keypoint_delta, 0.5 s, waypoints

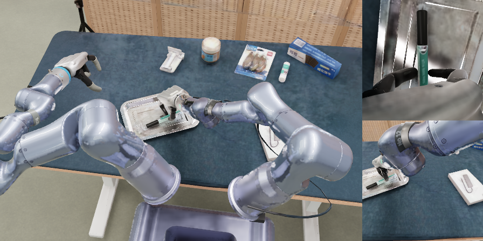R -47 1125 907, -8 99 -12, -48 7 87, 16, tips 16 98 104, 5 115 139, -6 84 88, -24 75 84, -40 78 72. L -261 912 887, 58 81 10, -11 -5 99, 74, tips -17 80 131, -8 140 144, 6 79 94, 21 77 75, 36 81 62. Camera 1137, 0 78 62, 100 0 0

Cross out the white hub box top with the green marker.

R504465500521497466483503534t499495512i501514504 L500499499499501507501501494t500500500
